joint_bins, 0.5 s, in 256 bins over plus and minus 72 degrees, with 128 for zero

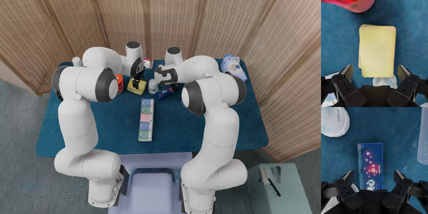R joints 10 29 9 -113 -7 141 31, 582 -63 69, -1 -1 -100, -80 -60 1, 78. L joints 0 25 -10 -117 4 142 -135, 586 141 84, -1 -2 -100, 98 -22 0, 85. Camera -154 -42 1141, 48 3 -88, 8 -100 1

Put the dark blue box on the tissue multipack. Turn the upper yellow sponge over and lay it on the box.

128 128 128 128 128 128 128 233 128 128 128 128 128 128 128 254
